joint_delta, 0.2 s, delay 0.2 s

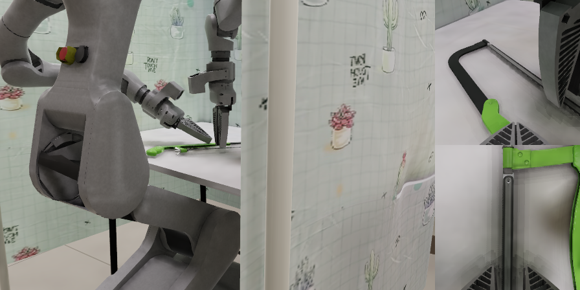R joints 31 -15 -119 -107 19 -29 57, 398 30 32, 0 0 -100, 56 83 0, 26. L joints 84 51 4 -109 -22 14 -54, 433 109 25, 29 -80 -52, -94 -34 -1, 0. Camera -610 -703 288, 79 58 -21, 59 -80 -1

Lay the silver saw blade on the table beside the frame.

R496506490508503503491499 L500501501500501502499500
